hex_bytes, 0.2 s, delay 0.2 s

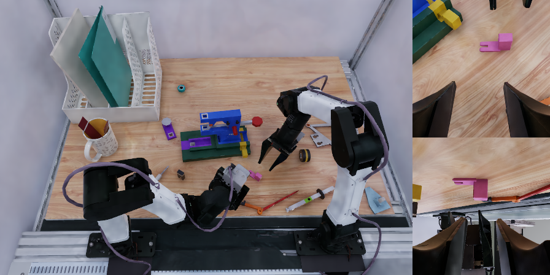R 188 853 438, -36 86 -35, 74 4 -67, 33. L 85 866 373, 59 33 74, 77 7 -64, 52. Camera 920, -1 85 53, 100 1 0

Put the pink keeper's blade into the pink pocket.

8008008008008008009807BE86A8507D78157FC625
